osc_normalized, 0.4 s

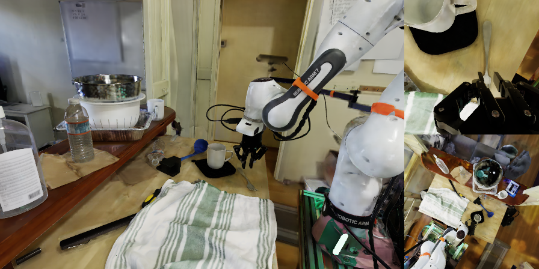R 321 -141 83, 4 -10 -99, -87 -50 1, 27. Camera 226 639 507, 33 -87 -37, -93 -37 5

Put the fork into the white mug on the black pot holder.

[-0.001, 0.001, 0.002, 0.000, 0.000, 0.000, 0.38]
